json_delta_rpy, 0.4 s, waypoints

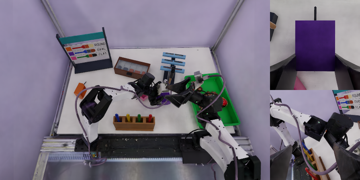R 196 -114 319, 39 89 26, 86 -24 -46, 83. L 268 -106 90, 2 -81 -59, -100 -4 3, 66. Camera -157 29 973, 48 2 -88, 0 -100 -3

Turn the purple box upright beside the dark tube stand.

{"right": {"position": {"x": -15.9, "y": 17.8, "z": 5.3}, "rotation": {"roll": 8.2, "pitch": 3.0, "yaw": 5.0}, "grip": 0.96}, "left": {"position": {"x": -9.6, "y": 44.1, "z": 57.4}, "rotation": {"roll": -11.7, "pitch": 9.3, "yaw": 1.1}, "grip": 0.29}}
